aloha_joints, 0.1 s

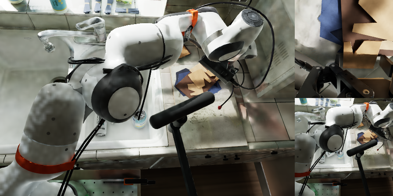R joints -21 52 -46 -69 40 117 -19, 505 -611 26, 9 -15 -98, 75 66 -3, 75. Camera 29 -212 740, 42 -11 -90, -1 -99 11
[-0.374, 0.911, -0.801, -1.204, 0.691, 2.047, -0.336, 0.86]

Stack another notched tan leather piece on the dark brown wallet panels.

[-0.376, 0.923, -0.804, -1.197, 0.709, 2.059, -0.337, 0.87]
